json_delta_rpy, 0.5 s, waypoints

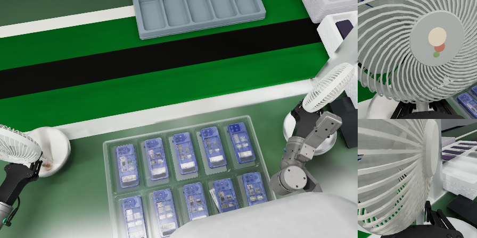R 413 -373 140, 80 -59 -8, -60 -79 -11, 19. L 403 399 147, 87 -47 -16, -44 -87 22, 19. Camera 123 68 887, 38 -7 -92, -18 -98 0

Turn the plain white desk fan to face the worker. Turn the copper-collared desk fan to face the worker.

{"right": {"position": {"x": 1.2, "y": 0.0, "z": 4.5}, "rotation": {"roll": -0.1, "pitch": -0.5, "yaw": 0.2}, "grip": 0.00}, "left": {"position": {"x": 1.9, "y": 0.2, "z": 4.6}, "rotation": {"roll": -0.1, "pitch": -0.7, "yaw": -0.1}, "grip": 0.01}}
